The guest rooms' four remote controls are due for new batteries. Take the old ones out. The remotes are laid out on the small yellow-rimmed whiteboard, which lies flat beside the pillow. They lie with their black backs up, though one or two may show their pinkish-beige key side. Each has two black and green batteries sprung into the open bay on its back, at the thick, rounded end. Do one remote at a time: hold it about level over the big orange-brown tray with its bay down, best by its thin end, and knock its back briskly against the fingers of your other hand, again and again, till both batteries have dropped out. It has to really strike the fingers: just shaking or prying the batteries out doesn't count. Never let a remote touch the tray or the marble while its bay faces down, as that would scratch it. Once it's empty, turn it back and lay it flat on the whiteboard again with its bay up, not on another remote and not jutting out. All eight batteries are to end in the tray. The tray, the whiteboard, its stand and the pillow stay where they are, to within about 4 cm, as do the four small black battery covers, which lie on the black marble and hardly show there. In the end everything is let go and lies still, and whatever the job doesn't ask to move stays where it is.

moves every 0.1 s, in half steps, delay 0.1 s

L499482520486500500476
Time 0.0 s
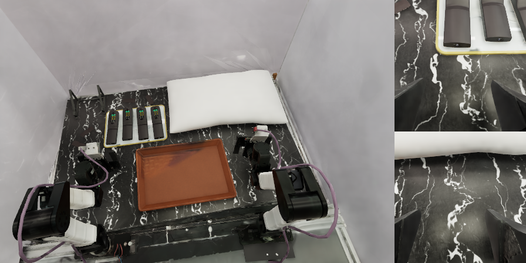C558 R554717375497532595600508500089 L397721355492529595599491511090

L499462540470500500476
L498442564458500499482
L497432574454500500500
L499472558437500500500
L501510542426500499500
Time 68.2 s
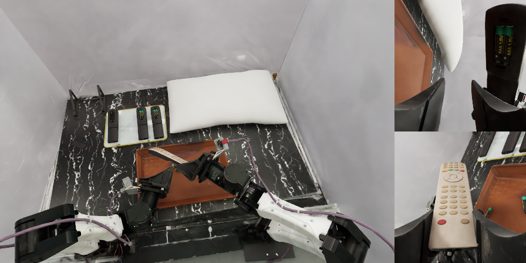C558 R483674328420504560542575551048 L472695326518505598503400504032

R505478509613500420490 L523480495509520491470
R507478511615502418490 L515476494509512491486
R500462486588504443490 L506486497506506497500
R493446461563504468490 L502492498
R492438453538506487490
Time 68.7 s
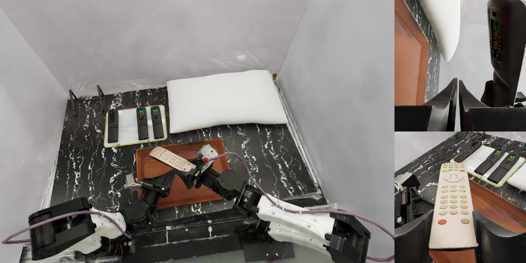C558 R482674325419504559559514580048 L475694326527501596498400502000

R496462467528508502490
R503496488521512507490
R508538503514510504490 L498484500
R507574507506508499490 L498468502
R503582504502504496490 L498452502
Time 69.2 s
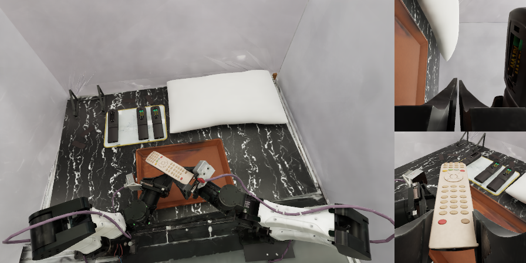C558 R481675318420498560560502580048 L475693326528500596499400501000

R500552502 L500454502
R500488500505500507490 L507492505
R502458498506500501490 L511512505
R502430498506500501490 L513530508
R500422500508500503490 L509522505
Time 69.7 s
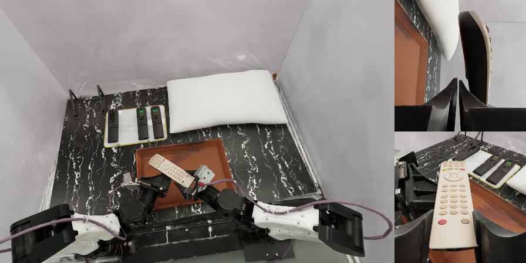C558 R481681319421497561561502580048 L474693326528502596502400502000

R496466499506500501490 L504482502503500490500
R498532500501500492490 L498446500505500489500
R498584500498500486490 L498426500505500489500
R498584498498500486490 L500442502
R500518498501500494490 L505490505
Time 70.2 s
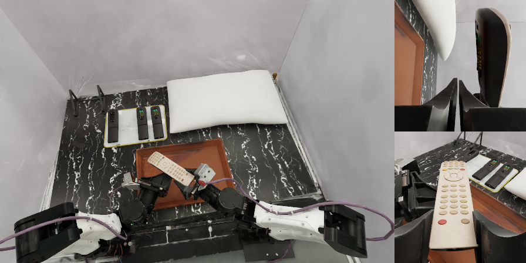C558 R481680319421496561561502579048 L474690325528499596499400500000

R500454498506500501490 L511520505
R502424498506498503490 L513532506
R498416500507498505490 L509524505
R496464499504498501490 L504484501503500492500
R496532498501498492490 L500444500505500489500
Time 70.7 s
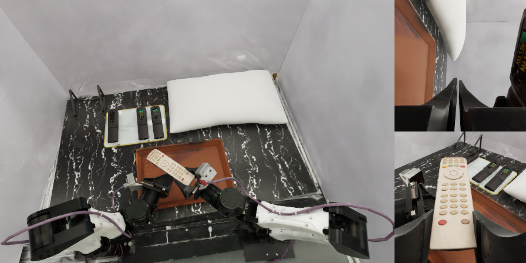C558 R481673319421492561561503579048 L475697326528504596504400503000

R496586498498498486490 L500424500503500488500
R498586498498498486490 L502442500
R498522498501498494490 L507490505
R498452498506498503490 L511524505
R500422498506498503490 L513536506
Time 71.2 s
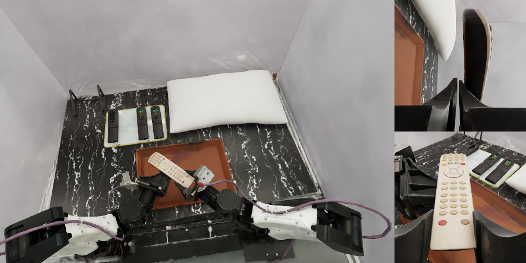C558 R481682319421497561561502579048 L474690325528501596501400501000

R498414500507498505490 L509524505
R496464499504498501490 L502484502503500490500
R496534498501498492490 L500446500506500487500
R496590498498498484490 L498426500506498487500
R498590498498498486490 L500442502503498492500
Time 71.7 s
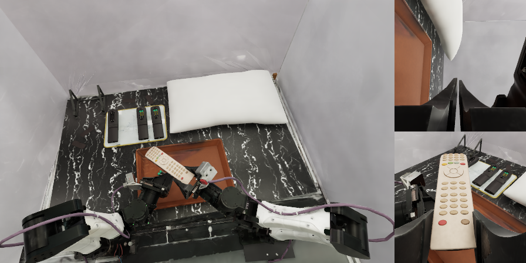C558 R481675319421493561561503579048 L475693326529501596501400501000

R500522498501498494490 L505486505
R498446498505498505490 L509522505
R498420498507498505490 L509528507
R496410499507498507490 L507524505
R500434516504498501490 L502500502503500490500
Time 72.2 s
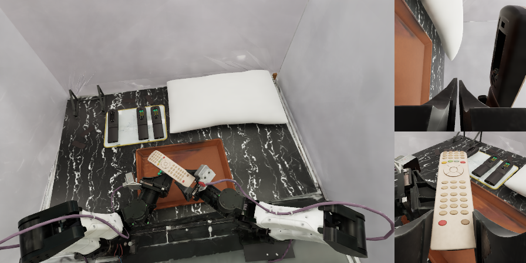C558 R481677319421495561561502579048 L475695326529503596504400502000

R505472527499498490490 L498484500503500488500
R506496533496498483490 L498478500503500488500
R503500523498496486490 L498484500503498492500
R498492512497492492490 L498486500501498492500
R495488507499490494490 L498488500
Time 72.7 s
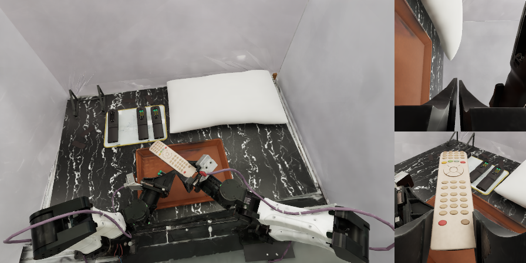C558 R483673324423497564564501577048 L475695326529502596502400501000

R497484512499492496490 L500492500
R496478514498492498490 L500494500
R496478514498492498490
R496480514496492498490
R495482509496494498490
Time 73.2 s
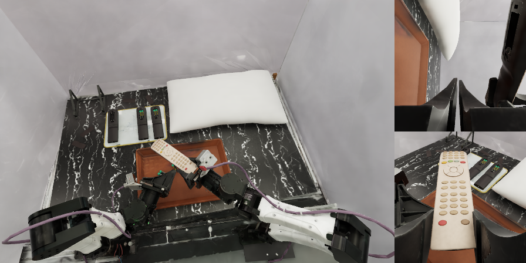C558 R484673328422501563563500578048 L475694326529501596500400501000

R492486501498494498490
R490486497498494498490
R492488497498494500490
R492488497498494500490
R490484497500494500490
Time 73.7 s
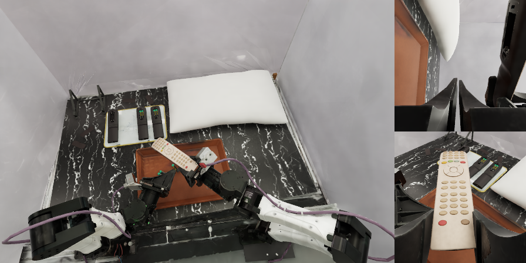C558 R484673328422502563563500578048 L475694326528501596499400501000

R492484499
R496490499
hold
R502504502
R502504502
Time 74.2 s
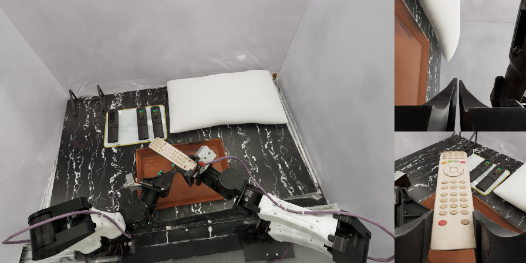C558 R483671328420502560561501580048 L475694326528501596499400501000

hold
hold
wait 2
R500500500471500523490 L496480481502496500540
R500500500442500545490 L491464463502492502540
R500500500417500564490 L485446456504488502540
